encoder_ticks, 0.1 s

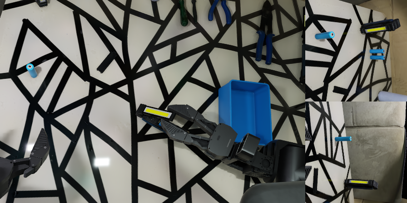R joints -18 -66 82 -122 -29 -20 -13, 286 -8 119, 51 83 -22, 85 -52 0, 36. L joints 61 10 48 -155 29 38 -32, 271 341 171, 78 -21 -58, -28 -96 -2, 108. Camera 150 204 853, 23 -22 -95, -5 -97 22
1845,1301,2976,659,1720,1824,1897,36,2741,2164,2600,282,2373,2482,1687,108

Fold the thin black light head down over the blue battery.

1833,1276,2972,608,1700,1875,1891,36,2741,2164,2600,282,2373,2482,1687,108
